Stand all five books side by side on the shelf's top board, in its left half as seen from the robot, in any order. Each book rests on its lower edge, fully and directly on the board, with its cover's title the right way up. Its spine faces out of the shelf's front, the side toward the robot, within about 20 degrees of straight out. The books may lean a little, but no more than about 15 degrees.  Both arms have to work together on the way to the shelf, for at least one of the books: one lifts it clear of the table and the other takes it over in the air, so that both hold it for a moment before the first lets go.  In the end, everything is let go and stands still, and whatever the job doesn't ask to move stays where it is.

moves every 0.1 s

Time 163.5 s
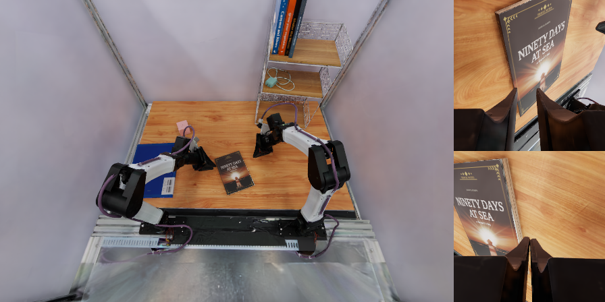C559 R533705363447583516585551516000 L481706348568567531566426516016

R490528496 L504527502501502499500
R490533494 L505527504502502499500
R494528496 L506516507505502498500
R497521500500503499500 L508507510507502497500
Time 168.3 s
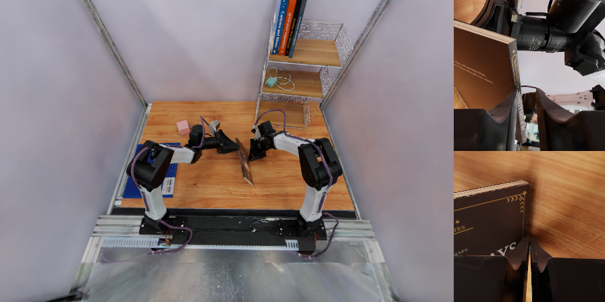C559 R528717363452585521588546514000 L514682362597515521515401499015

R492500488495496505500 L527508501493502504500
R492500488495497505500 L519510501493501504500
R492500489495497505500 L511513500493499504500
R493500489495497504500 L508514500493499504500
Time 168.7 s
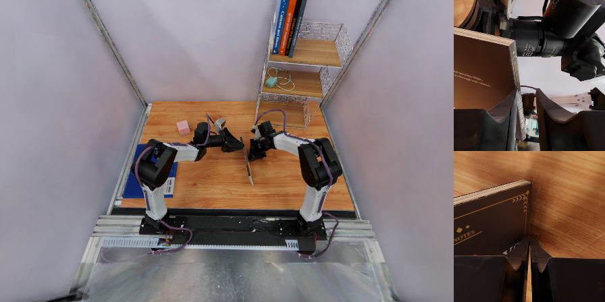C559 R527717363451585520587546515000 L518681363597515519515401500015

R496495487496497503500 L507514500494499504500
R500490486496498501500 L506514500495499504500
R507478484497498497500 L506514500495499504500
R514467483499499494500 L505514500495499504500
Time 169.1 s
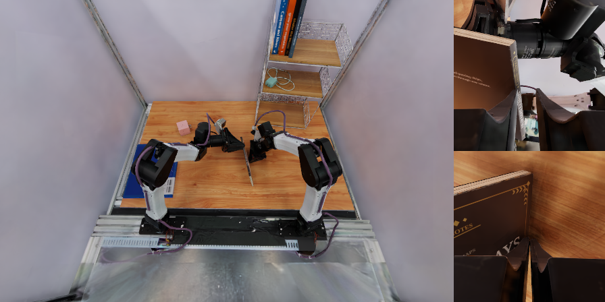C559 R527716359451586515587547514000 L519681363597515518515401500015

R518456481503500491500 L505514500495498504500
R521446486508501490500 L503514500495498504500
R521444487511503489500 L503514500495498504500
R520449484511505489500 L503514500495498504500
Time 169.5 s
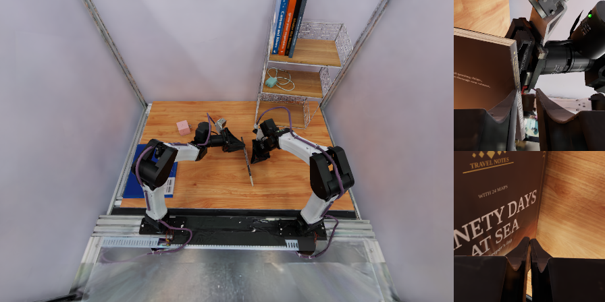C559 R530703353455588517589543517000 L519681363597515518515401501015

R520454481511507488500 L503514500495498504500
R520457479510509488500 L503514499495499504500
R521459477510510488500 L503514499495499504500
R523461476509511488500 L503514499496499504500
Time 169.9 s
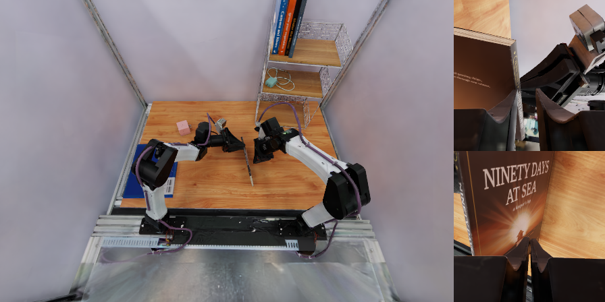C559 R531691347460588525591537519000 L519681363597515518515401501015

R523462476509512488540 L503514499496499504500
R524462476509512488540 L503514499496499504500
R523460478510513488540 L503514499496499504500
R523457480511513489527 L503514499496499504500
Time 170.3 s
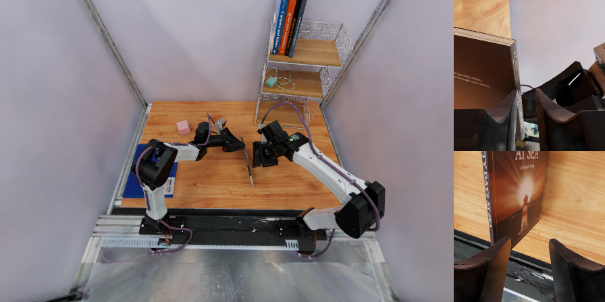C559 R533681337468590531595528517046 L519681363597515518515401501015

R516458485512513489523 L503514499496499504500
R511461487512512489513 L503514499496499504500
R500474491510511488500 L503514499496499504500
R494485495509510488500 L503514499496499504500
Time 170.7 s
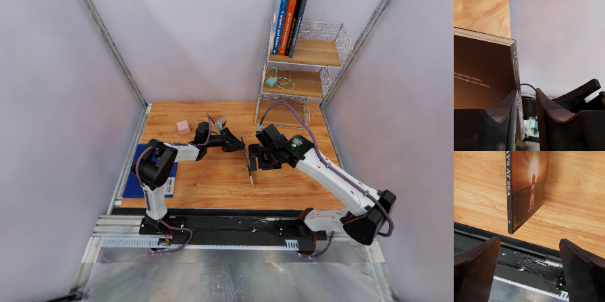C559 R530672329475590536597520517064 L519681363597515518515401501015

R494492501508511489500 L503514499496499504500
R495496506508511490500 L503514499496499504500
R498494509508510492500 L503514499496499504500
R498491511509509493500 L503514499496499504500
